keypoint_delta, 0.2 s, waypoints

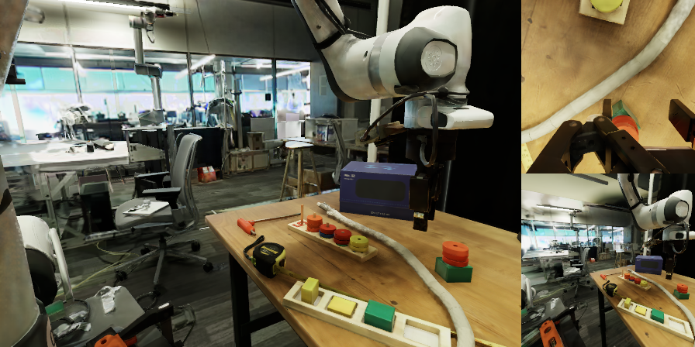R 291 203 490, 0 100 1, 65 -1 76, 54. Camera 290, -1 21 98, 100 3 0

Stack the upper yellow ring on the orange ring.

R411515542496498493503501498
